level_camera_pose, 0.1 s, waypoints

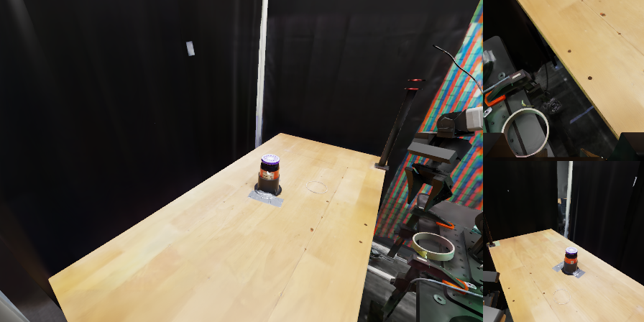R 526 388 444, -57 75 -34, -37 14 92, 39. Camera 467, 0 49 87, 100 -1 0
R631597361443575466463514592039

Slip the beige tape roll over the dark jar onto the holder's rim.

R635601355448574457459522588040
